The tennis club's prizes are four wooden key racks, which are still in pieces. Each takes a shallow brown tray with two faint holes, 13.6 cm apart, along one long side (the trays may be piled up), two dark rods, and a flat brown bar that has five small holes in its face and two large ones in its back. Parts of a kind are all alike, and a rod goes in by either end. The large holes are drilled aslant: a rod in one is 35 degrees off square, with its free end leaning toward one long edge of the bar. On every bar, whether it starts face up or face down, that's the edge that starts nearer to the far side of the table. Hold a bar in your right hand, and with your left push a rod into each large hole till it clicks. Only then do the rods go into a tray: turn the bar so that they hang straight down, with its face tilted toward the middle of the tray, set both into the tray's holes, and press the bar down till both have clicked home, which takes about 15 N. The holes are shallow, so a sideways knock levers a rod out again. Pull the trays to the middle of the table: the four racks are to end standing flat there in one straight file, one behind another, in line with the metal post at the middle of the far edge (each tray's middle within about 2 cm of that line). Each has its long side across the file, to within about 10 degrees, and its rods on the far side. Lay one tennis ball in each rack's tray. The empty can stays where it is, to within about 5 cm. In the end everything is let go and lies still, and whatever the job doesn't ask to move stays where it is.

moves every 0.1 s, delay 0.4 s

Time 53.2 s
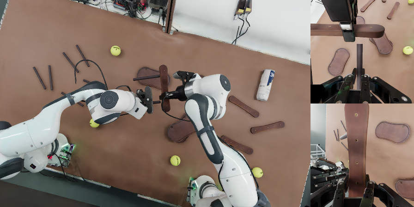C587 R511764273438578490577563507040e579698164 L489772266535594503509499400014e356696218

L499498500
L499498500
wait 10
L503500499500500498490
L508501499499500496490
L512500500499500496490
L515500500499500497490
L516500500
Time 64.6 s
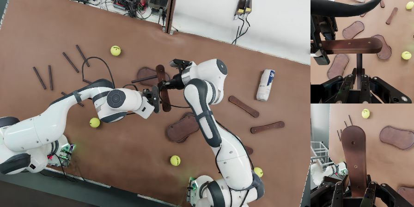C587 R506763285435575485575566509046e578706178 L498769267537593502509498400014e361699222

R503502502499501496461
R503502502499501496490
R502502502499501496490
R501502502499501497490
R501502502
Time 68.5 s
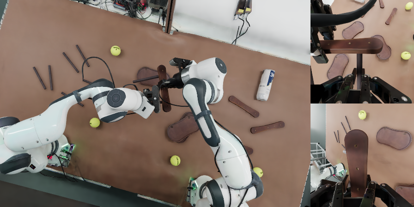C587 R508764287438577486577563507045e577707179 L498768266538593501509498400014e361699222

R501500499501498497500
R501499499501498497500
R500500500501498497500
R500500500501498496500
R500500501501497496500
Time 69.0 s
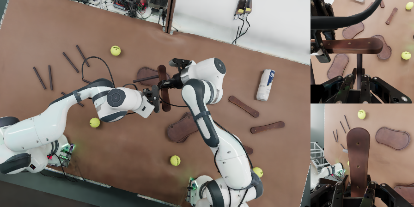C587 R508764286440579486579561509045e577706179 L498768267537593501509498400014e361699222

R500499502501497496500
R500498502501498497500
R500498503501498497500
R500498503501498497500
R500498503500498498500
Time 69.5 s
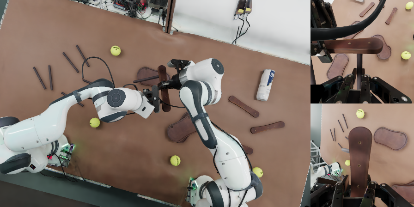C587 R508765286444581486581558512045e577706179 L498769267537593501509498400014e361699222

R500497504
R500498504
R499500504
R499502505500500499460
R498504505500500499460
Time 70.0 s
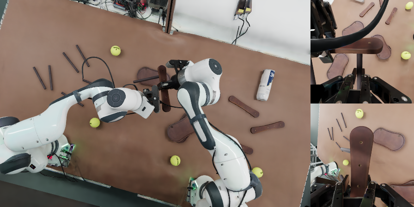C587 R508765285446583487582555514045e576706178 L498769267537593501509498400014e361699222

R498503504500500500460
R497502502499501500463
R497501501499501500463 L502499499
R498500501500501500463 L502498498
R498500501 L502498498
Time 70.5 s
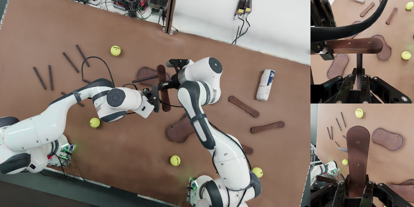C587 R509764286448584486583554515037e576707179 L497769267537593501509498400014e361699222

R498500501 L502498498
R498500501 L502498498
R498500501 L502498498
R498500501 L502498498
R498500501 L502498498
R498500501 L502498498
R498500501 L502498498
R498500501 L502498498
R498500501 L502498498
R498500501 L502498498
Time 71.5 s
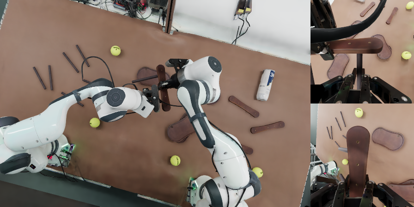C587 R509765286448584485583554515037e576707180 L497769267537593501509498400014e361699222

R498500501 L502499498
R498500501 L502499498500500500532
R498500501 L502499498500500500532
R498500501 L502499498500500500532
L500500500500500501521
R503499500 L498503505500499501509
R505498500 L496504506
R505498500 L496504506
R505498500 L497504505
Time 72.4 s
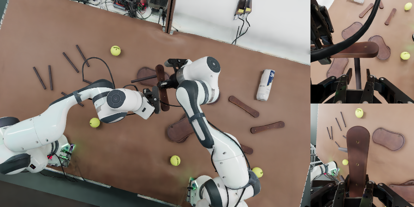C587 R507765286448584486583554515037e575707180 L499768265538592501508498400042e361699222

R504498499 L498504502
R502498498 L499503500
R501498498 L499503499
R500498497 L500503499
R500498497 L493493498
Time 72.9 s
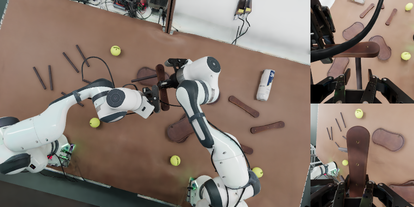C587 R508765287448584486583554514037e575707180 L498768267538592501509498400046e361699222

R500499497 L487484498
R500499497 L469466496500501501500
R500499497 L453450495
R500500497 L434458489501505503540
R500500497 L422473482501509505540
